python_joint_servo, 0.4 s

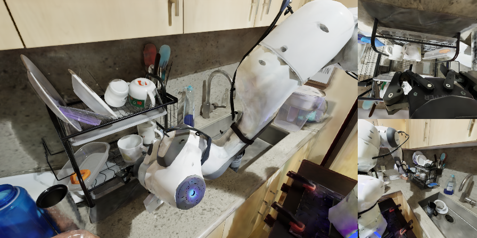R joints 35 31 5 -107 -103 134 125, 653 373 344, 89 -16 -44, 12 99 -11, 87. Camera 223 600 790, 57 -64 -52, -75 -66 -2
arm.servo_j([0.608, 0.544, 0.084, -1.868, -1.805, 2.333, 2.182])
arm.gripper.move(0.087)

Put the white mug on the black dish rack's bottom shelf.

arm.servo_j([0.605, 0.525, 0.092, -1.895, -1.833, 2.322, 2.209])
arm.gripper.move(0.088)
